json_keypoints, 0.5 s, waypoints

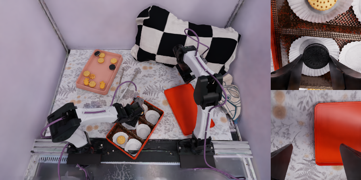R 413 -281 122, 14 -48 -87, -95 -30 1, 89. L 151 52 44, 38 -21 -90, -48 -88 1, 45. Camera -180 6 971, 50 2 -86, 1 -100 -2
{"right": {"points": [396.6, -224.1, 226.6, 465.4, -264.5, 121.7, 361.4, -297.8, 123.1]}, "left": {"points": [105.9, 77.4, 152.3, 135.8, 23.5, 44.4, 166.8, 80.2, 44.0]}}

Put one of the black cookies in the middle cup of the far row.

{"right": {"points": [396.3, -225.7, 227.4, 464.7, -265.3, 121.9, 360.7, -298.5, 123.4]}, "left": {"points": [105.4, 82.6, 135.1, 135.4, 35.4, 25.8, 161.0, 80.8, 25.7]}}
